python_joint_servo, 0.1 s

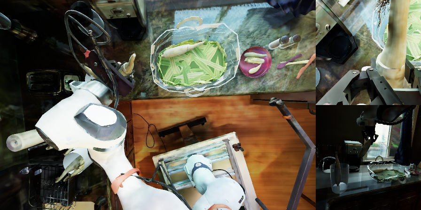R joints 31 7 -6 -106 -45 121 -64, 644 163 558, 47 -44 -76, -86 -43 -28, 41. Camera 490 51 1066, -4 9 -100, -31 -95 -7
arm.servo_j([0.545, 0.121, -0.100, -1.856, -0.779, 2.120, -1.114])
arm.gripper.move(0.041)

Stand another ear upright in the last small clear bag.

arm.servo_j([0.603, 0.233, -0.076, -1.717, -0.911, 2.030, -1.099])
arm.gripper.move(0.001)
